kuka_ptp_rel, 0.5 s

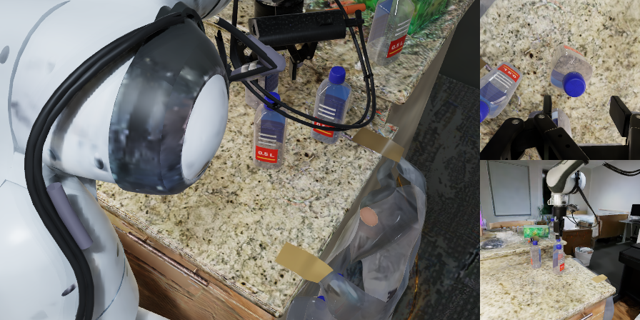R joints 6 -1 1 -121 1 120 -33, 533 61 232, 0 0 -100, -64 77 0, 62. Camera -97 -211 874, 54 29 -79, 47 -88 0

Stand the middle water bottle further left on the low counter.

PTP_REL {A1 0.04, A2 3.60, A3 0.10, A4 -3.94, A5 -0.04, A6 7.47, A7 0.10}
GRIP(61.9)
